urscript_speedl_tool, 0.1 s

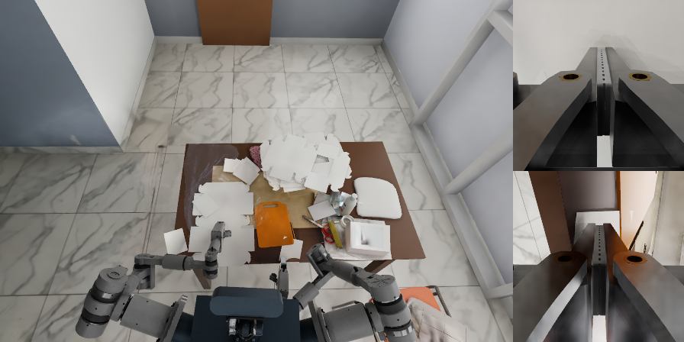R 158 1302 394, 12 42 90, 6 -91 41, 0. L -132 1297 563, 3 71 70, -2 70 -71, 0. Camera 1318, 2 83 56, 100 -3 0

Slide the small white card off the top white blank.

speedl(in_tool([0.002, -0.004, -0.006, 0.00, 0.00, 0.00]), a=5) # right
rq_move(255) # right
speedl(in_tool([0.000, 0.010, -0.002, 0.00, 0.00, 0.00]), a=5) # left
rq_move(255) # left
